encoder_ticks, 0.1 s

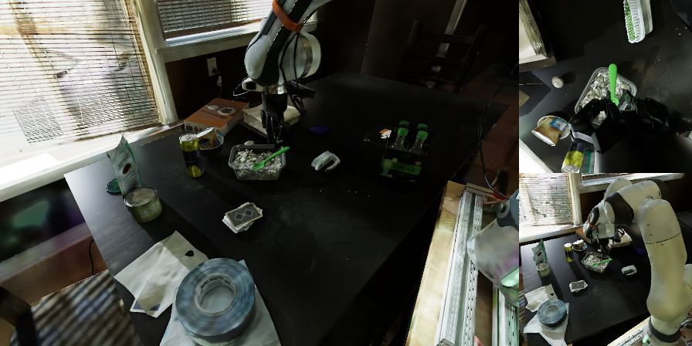R joints 8 33 -17 -114 18 144 -84, 600 -91 119, 0 1 -100, -91 42 0, 40. Camera 205 496 530, 49 -63 -60, -80 -60 -3
2145,2418,1850,752,2251,3684,1089,40

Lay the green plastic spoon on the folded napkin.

2141,2448,1853,779,2249,3682,1089,40
